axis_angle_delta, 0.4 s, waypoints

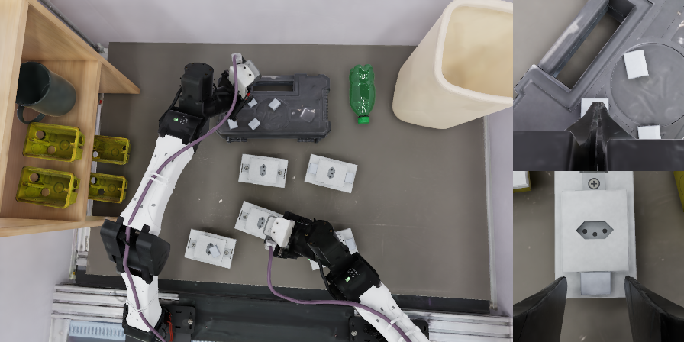R 254 -13 81, 25 76 -60, 95 -31 0, 50. L 591 74 111, 51 -66 -55, -78 -62 2, 0. Camera 314 -1 861, 11 6 -99, 4 -100 -6

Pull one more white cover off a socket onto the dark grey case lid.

right position: 0.0 0.2 -0.2; rotation: -0.11 0.51 0.85 0.9; gripper: 5.0
left position: -7.3 -1.1 2.0; rotation: -0.51 0.72 -0.48 11.9
